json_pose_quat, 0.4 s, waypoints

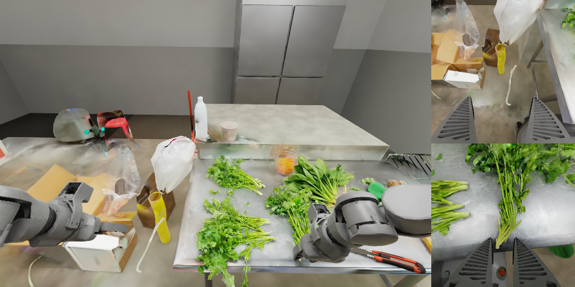R 344 -270 24, 25 -3 -97, -11 -99 0, 42. L 377 371 116, 50 1 -87, 1 -100 -1, 119. Base. Camera 42 26 636, 86 0 -51, 0 -100 1
{"right": {"position": [0.344, -0.270, 0.024], "rotation": [0.009, 0.990, -0.053, 0.128], "gripper": 0.042}, "left": {"position": [0.377, 0.371, 0.116], "rotation": [0.004, -0.966, -0.003, -0.257], "gripper": 0.119}, "base": [0.000, 0.000, 0.000]}

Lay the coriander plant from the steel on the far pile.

{"right": {"position": [0.343, -0.273, 0.030], "rotation": [0.012, 0.990, -0.058, 0.127], "gripper": 0.044}, "left": {"position": [0.376, 0.370, 0.116], "rotation": [0.005, -0.966, -0.003, -0.257]}}
